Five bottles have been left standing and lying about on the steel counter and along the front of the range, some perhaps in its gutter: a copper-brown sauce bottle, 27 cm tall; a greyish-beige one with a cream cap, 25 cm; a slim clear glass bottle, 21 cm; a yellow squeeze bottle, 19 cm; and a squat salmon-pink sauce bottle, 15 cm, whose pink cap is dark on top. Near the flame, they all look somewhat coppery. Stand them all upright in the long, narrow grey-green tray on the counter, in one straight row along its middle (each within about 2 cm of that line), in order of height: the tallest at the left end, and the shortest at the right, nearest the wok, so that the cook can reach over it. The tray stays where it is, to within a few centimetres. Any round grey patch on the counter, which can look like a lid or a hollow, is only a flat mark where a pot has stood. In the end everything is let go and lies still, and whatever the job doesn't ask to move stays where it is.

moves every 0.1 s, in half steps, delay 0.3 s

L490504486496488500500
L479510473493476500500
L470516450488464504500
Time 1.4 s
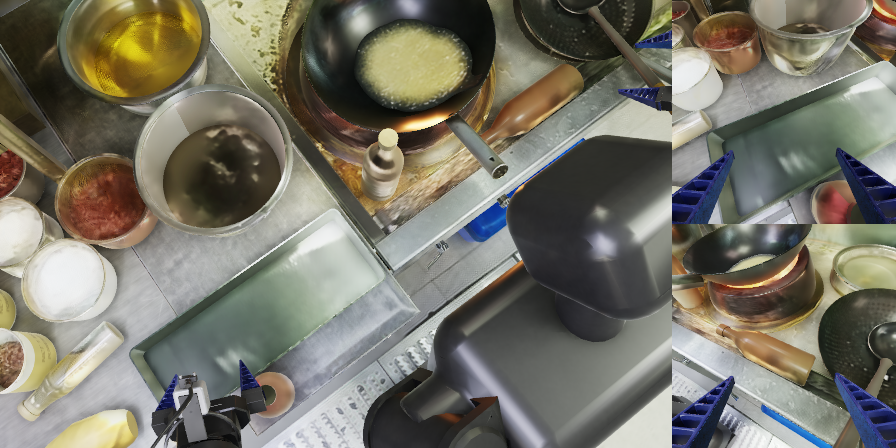C574 R635745395426558534542501591104e682667315 L449746258479560577597502525104e520692170

L466522434485456505500
L485530415487454513500e584492498
L501536401492452521500e624526517
L542538408499458523500
L571536417503466525500
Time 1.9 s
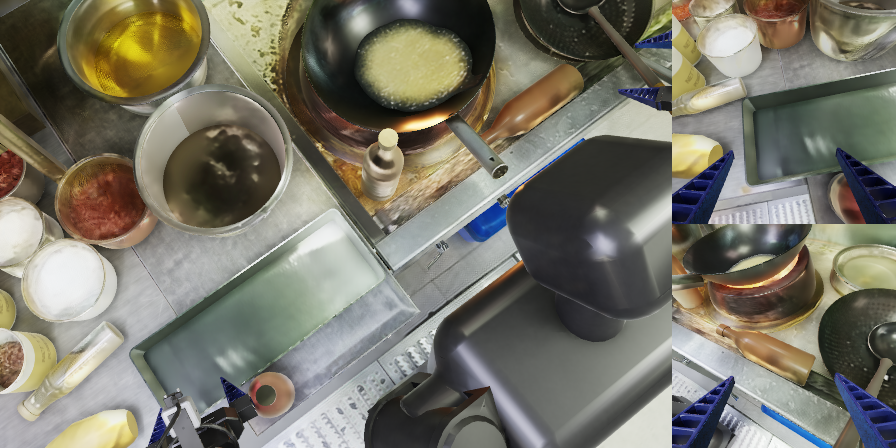C574 R635745395426558534542501591104e682667315 L441750244452565560583512554104e531687170

L597530429507472516500
L608522441507476507500
L620528471514484500500
L634530509525494497500e445424479
L630540542534500495500
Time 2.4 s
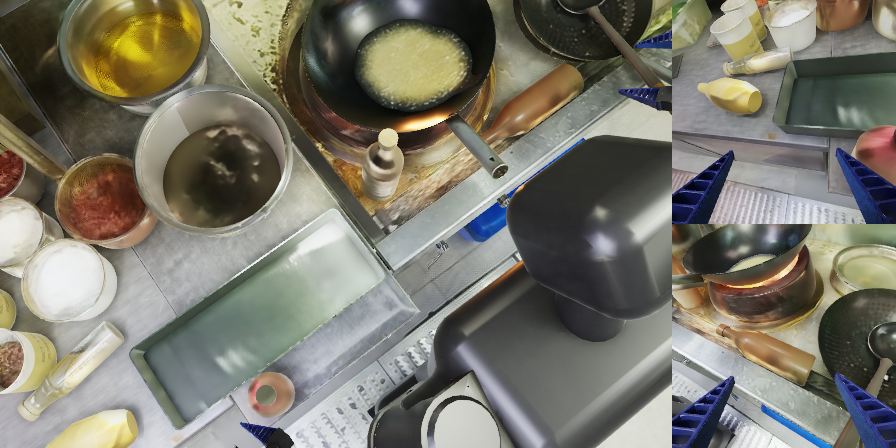C574 R635745395426558534542501591104e682667315 L459757223425550543559522577104e555682174

L603544562534504498500
L565534565529506502500
L548528552523506501500
L523516527512502500500
L507508507
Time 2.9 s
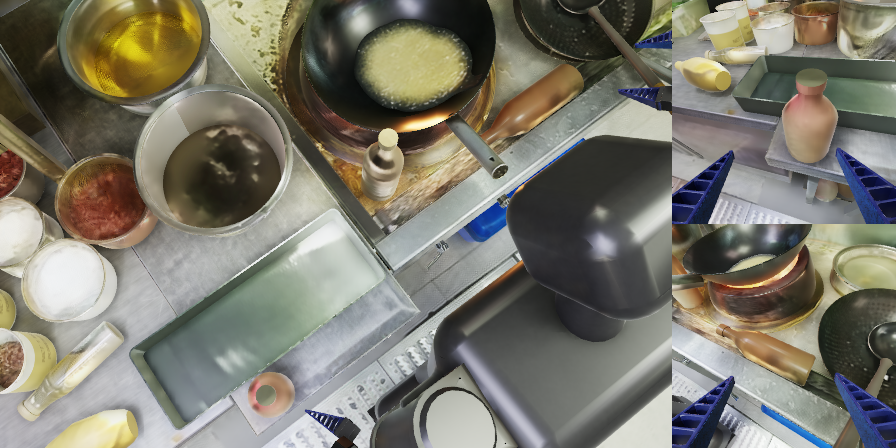C574 R635745395426558534542501591104e682667315 L484765235426537556561501579104e548675171

hold
hold
hold
L481508512
L465514523
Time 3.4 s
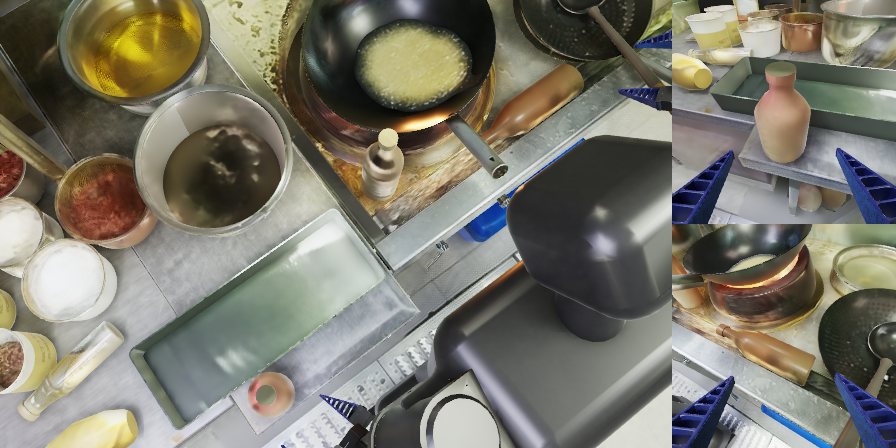C574 R635745395426558534542501591104e682667315 L485767238426535557561499579104e548683171

L449514536
L443520542
L444516543
L450514537
L463512529
L471510520
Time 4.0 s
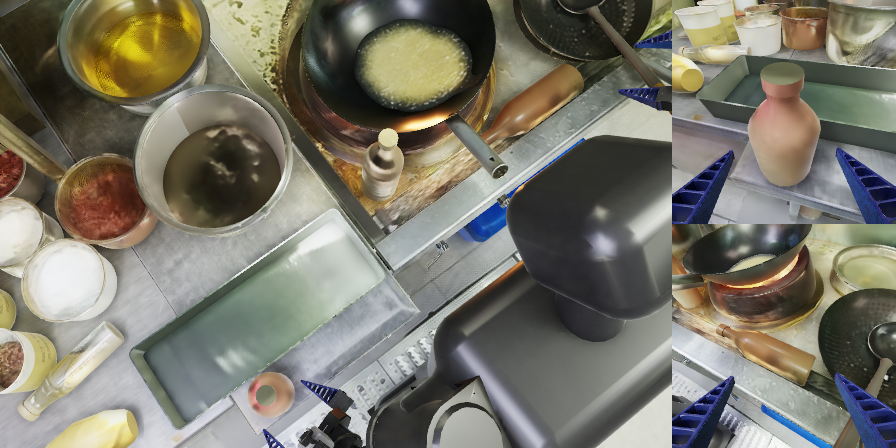C574 R635745395426558534542501591104e682667315 L474772245426536557561499579104e547690172

L485504509500500500460
L493500503500500500460
L497498501500500500469
L497498501502500501481
L498498499502500501481
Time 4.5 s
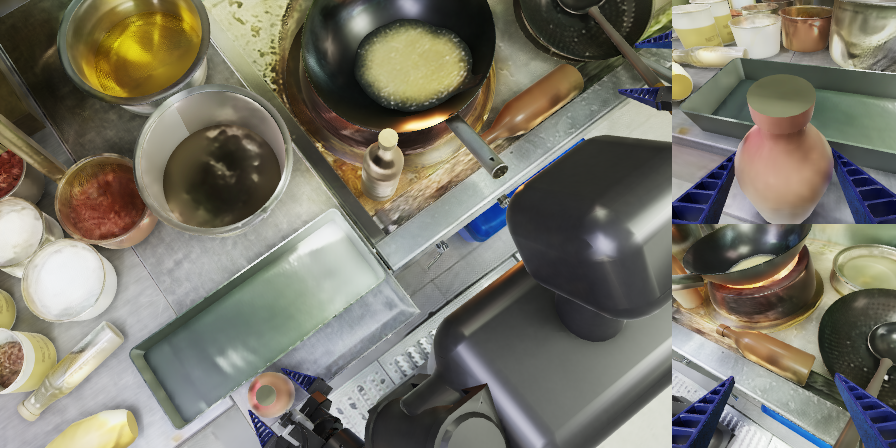C574 R635745395426558534542501591104e682667315 L469774250426535558561498579078e547698174

L500498500499500502481
hold
hold
hold
hold
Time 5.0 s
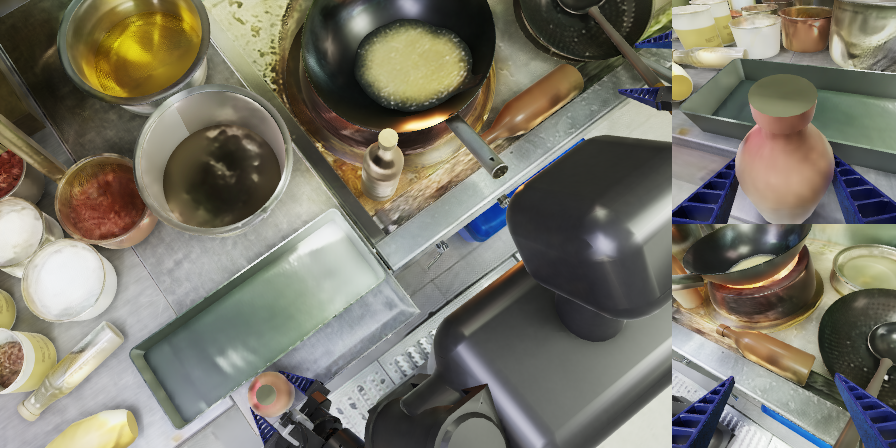C574 R635745395426558534542501591104e682667315 L469774250426535558561499579078e548697174

L499476497
L502454494
L508422503501508503490
L515408510501516503490
L522418540502532504490
L526434568504542505490
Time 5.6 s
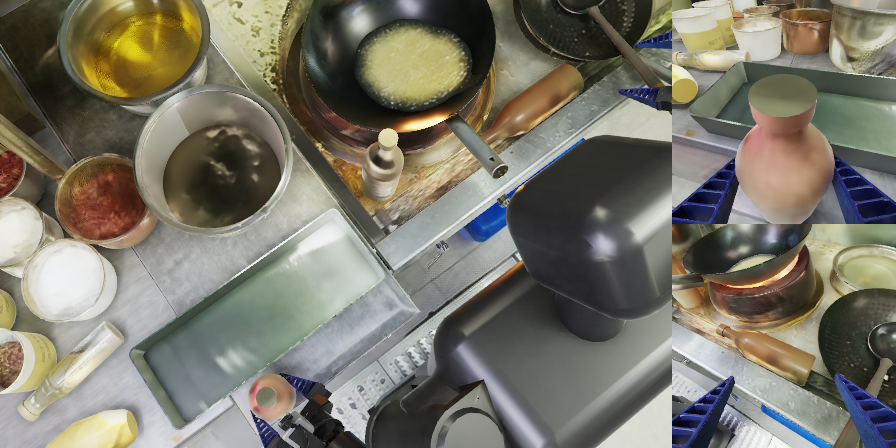C574 R635745395426558534542501591104e682667315 L470767249428536559563499578078e545691172

L526460597507550504490
L523478614507554504490
L525488625505552503490
L528490624505550503490
L540492624505546503490
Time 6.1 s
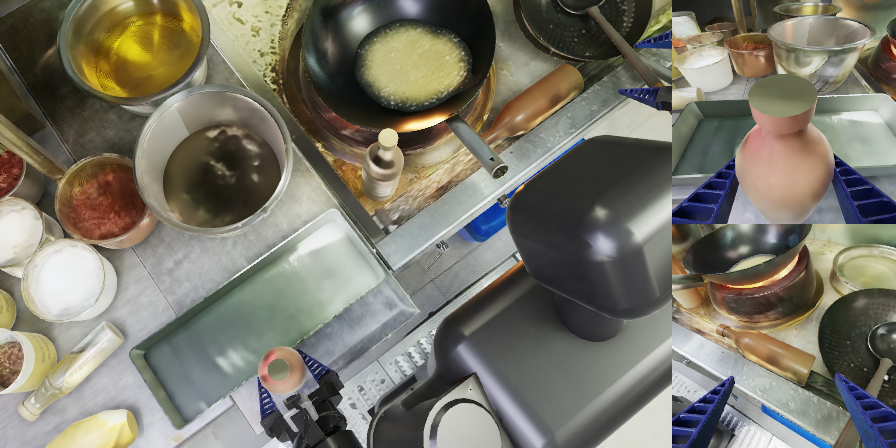C574 R635745395426558534542501591104e682667315 L478755267455534583587498549078e527681168

L547502620502542504490
L557518612500540500490
L560526607502538501490
L562536593500532500490
L561538583499530502490
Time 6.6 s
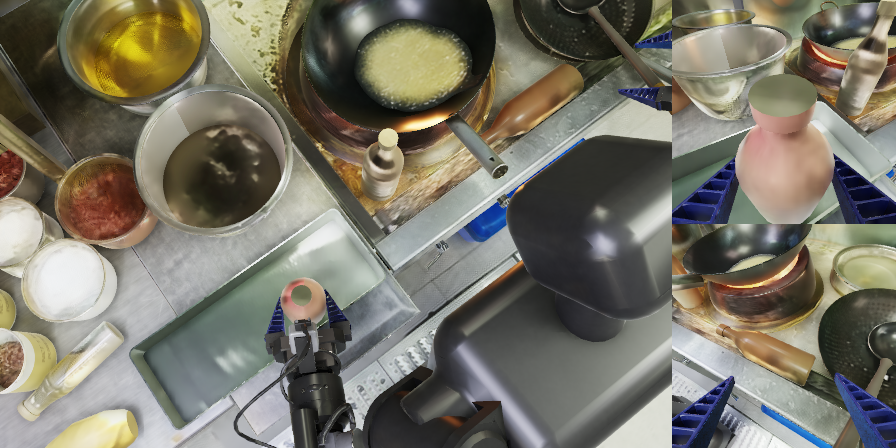C574 R635745395426558534542501591104e682667315 L491759299494534594600498507078e503698177

L544534561502522501490
L527532543502514501490
L512528522502506501490
L504520512
L500512507
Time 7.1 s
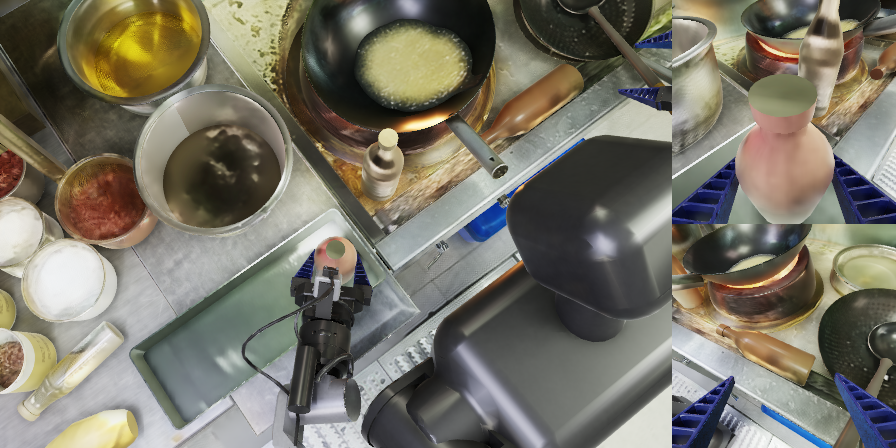C574 R635745395426558534542501591104e682667315 L502769313512536592599499487078e492711188

L498508506
L498502506
L500502504
hold
hold
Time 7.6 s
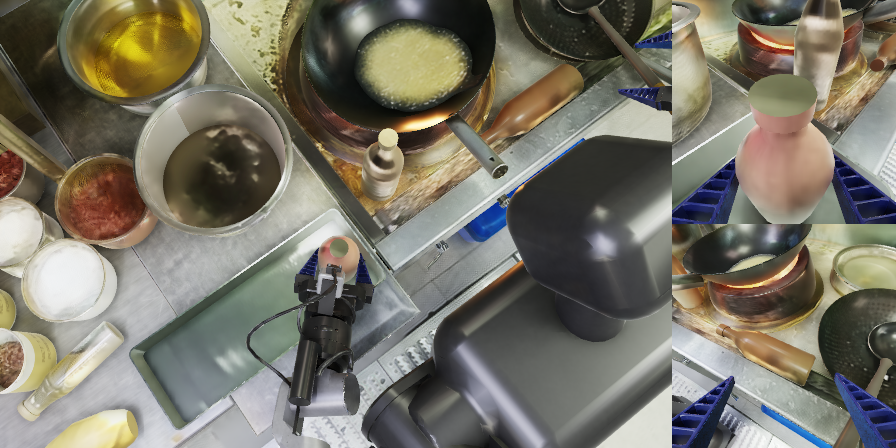C574 R635745395426558534542501591104e682667315 L503773314513535593599499487078e490713192

hold
hold
L499502502500500500516
L500500500500500500516
L500500500498500499512
hold
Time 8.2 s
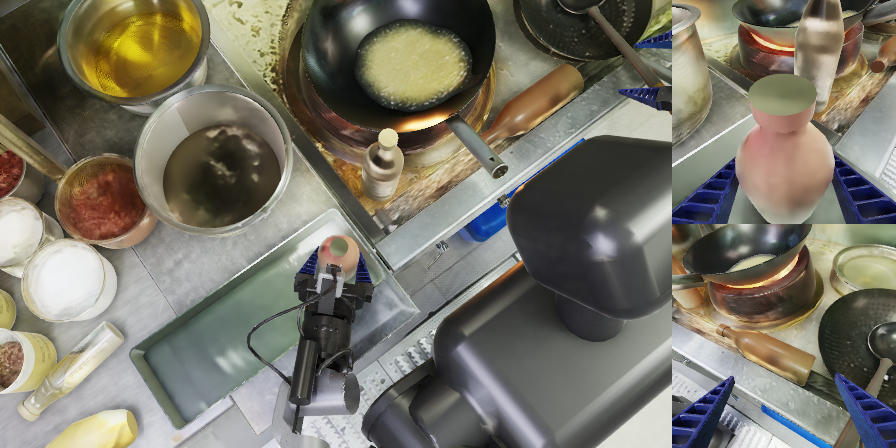C574 R635745395426558534542501591104e682667315 L502773315513534593599499487086e489713192

hold
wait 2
L498492473498498499500
L494482446496496500500
L481482414490486494511
L468480397488476490511
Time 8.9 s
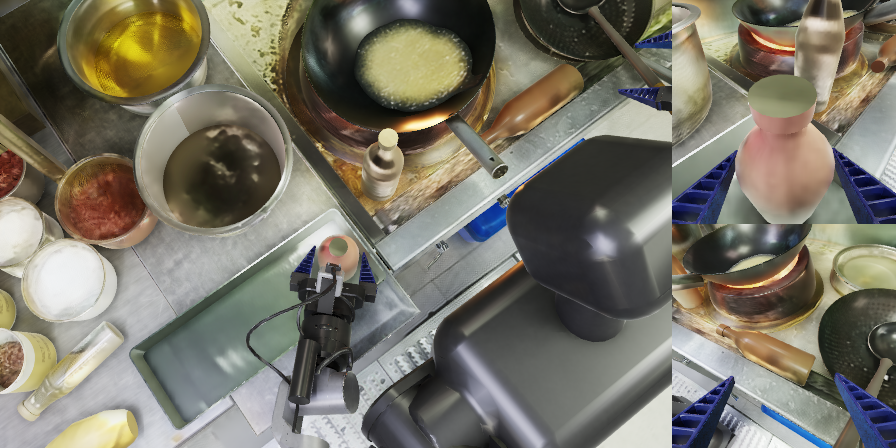C574 R635745395426558534542501591104e682667315 L502772311512536593599498488093e492708188

L440490401483462482506
L414494415480454476500
L393494426481450474500
L386494430483450475500
L382492428485450474500
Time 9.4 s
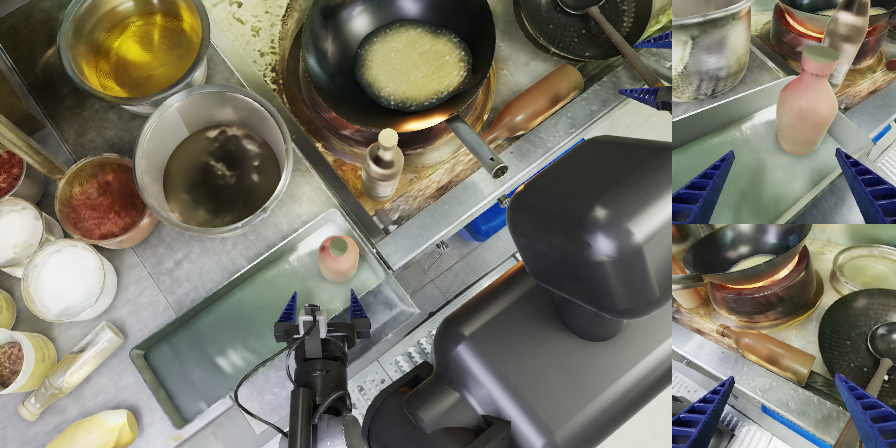C574 R635745395426558534542501591104e682667315 L490770290494547588598485514103e501697177

L381490427488450474500
L382490425488452474500e523514501
L384490422488452474500e502512504
L385484423488454474500
L388482420489456472500
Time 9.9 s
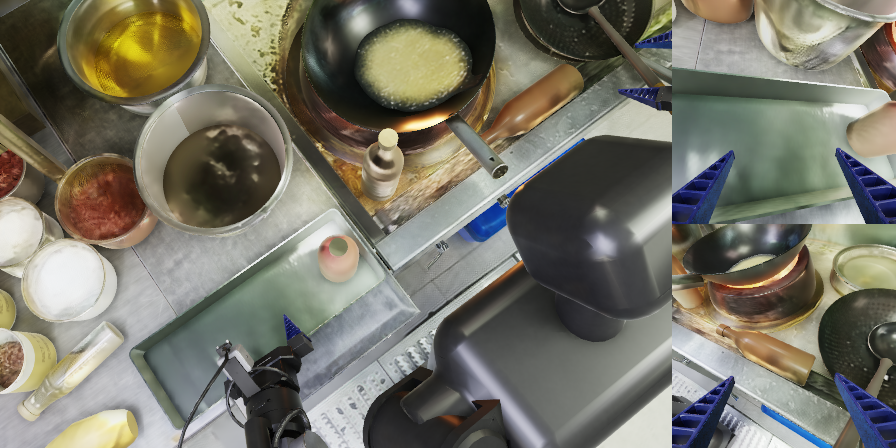C574 R635745395426558534542501591104e682667315 L459768269471564571570464561103e514696172

L389480418491456473500
L392480413491456473500
L393480411494458472500
L391482410495458473500
L390488412497456472500
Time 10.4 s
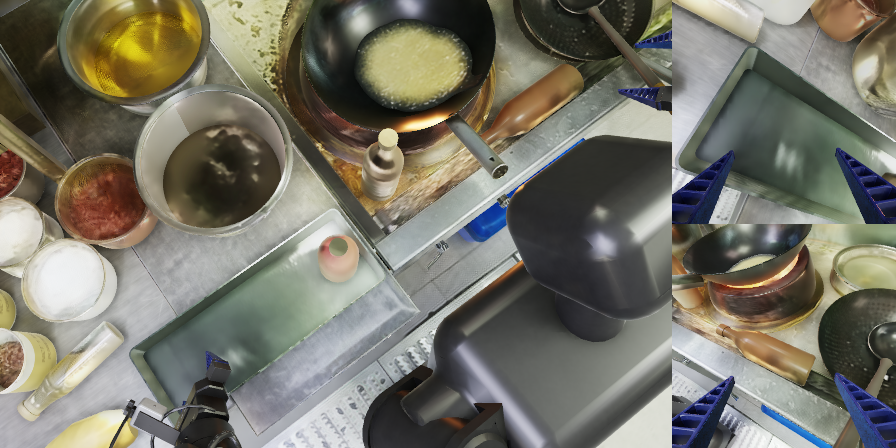C574 R635745395426558534542501591104e682667315 L434765250465577554533456584103e506693173

L388490415498456473500
L389492421500456474500
L395496422500458474500
L415496437500464481500
L433494448500468486500
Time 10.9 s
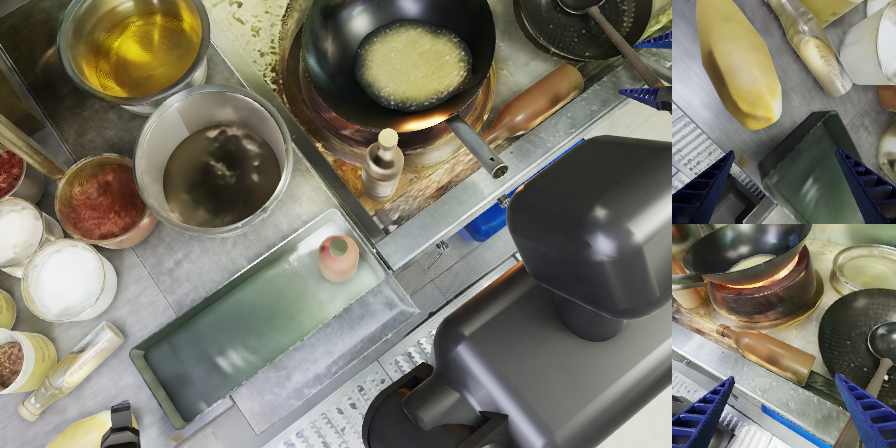C574 R635745395426558534542501591104e682667315 L408762229469587539487455588103e489687180

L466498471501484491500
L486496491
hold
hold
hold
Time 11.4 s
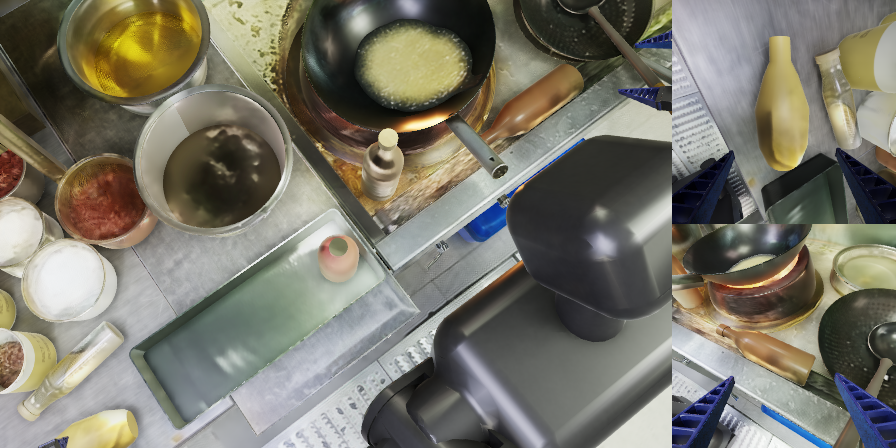C574 R635745395426558534542501591104e682667315 L394762218472590534465458583103e476687190

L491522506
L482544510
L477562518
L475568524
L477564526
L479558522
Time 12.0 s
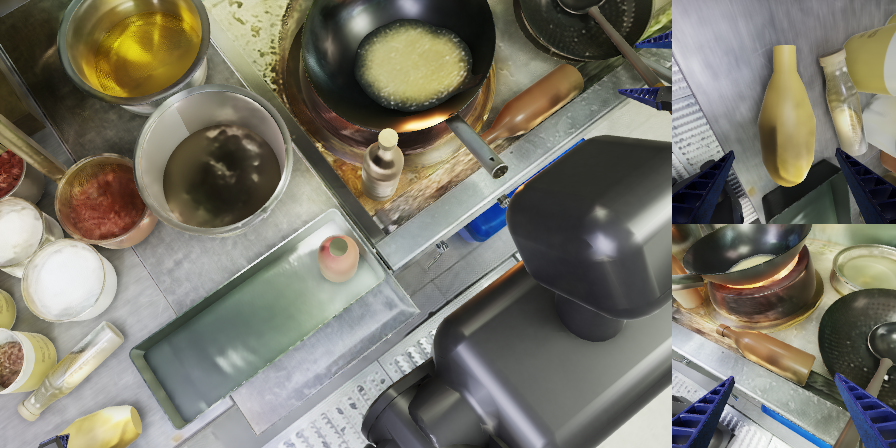C574 R635745395426558534542501591104e682667315 L392769220472590534465458584103e473691195

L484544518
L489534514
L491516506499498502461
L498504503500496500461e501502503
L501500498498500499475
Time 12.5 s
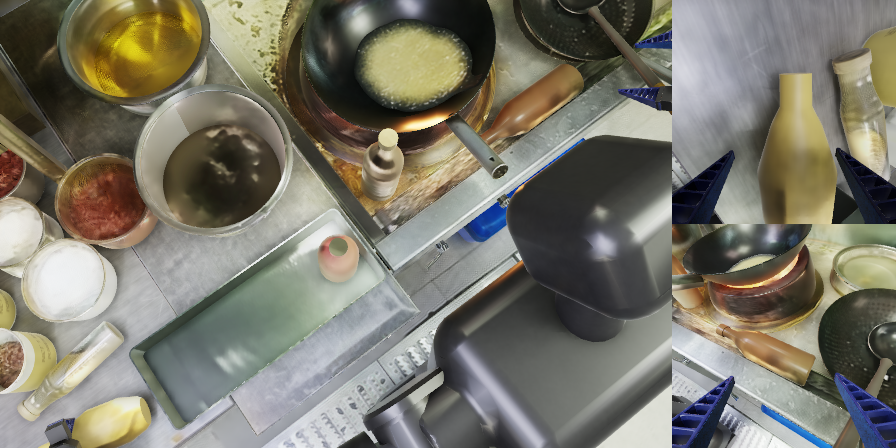C574 R635745395426558534542501591104e682667315 L387783225472590534466458584103e467698208

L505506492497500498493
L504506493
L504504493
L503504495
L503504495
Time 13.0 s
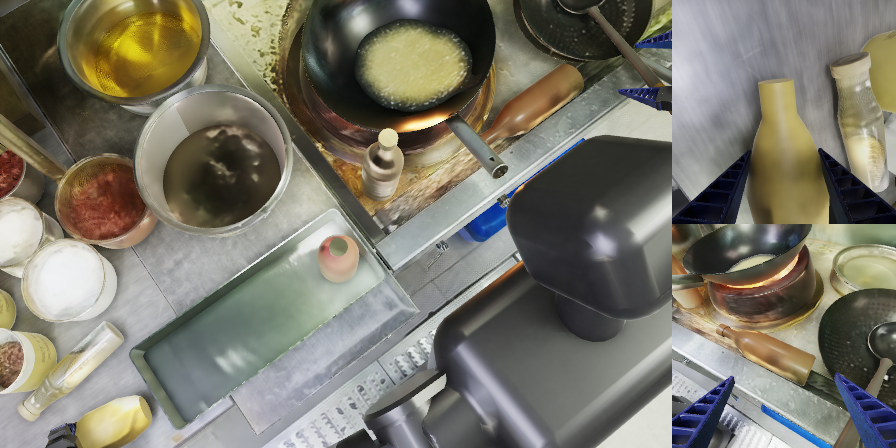C574 R635745395426558534542501591104e682667315 L386783226471590534464457583068e466698211

L503504495
L502504497
L502504497
L502502497
hold
hold
